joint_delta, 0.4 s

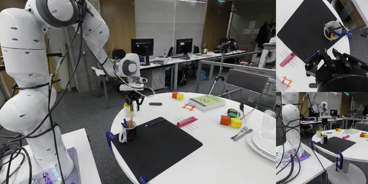R joints -14 8 32 -134 -16 133 -22, 464 128 153, -7 -17 -98, -78 62 -5, 30. Camera 129 -579 578, 42 83 -36, 88 -47 -3

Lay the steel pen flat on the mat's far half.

R502376518412558455298499
